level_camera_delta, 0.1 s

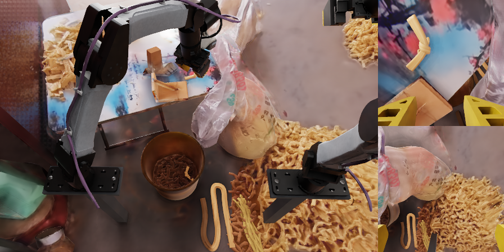R 366 400 516, 2 87 50, 100 -2 -1, 93. L 6 644 590, 8 99 8, 83 -2 -56, 38. Camera 718, -1 86 51, 100 1 0

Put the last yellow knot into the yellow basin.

R500500500 L497514516499510503501
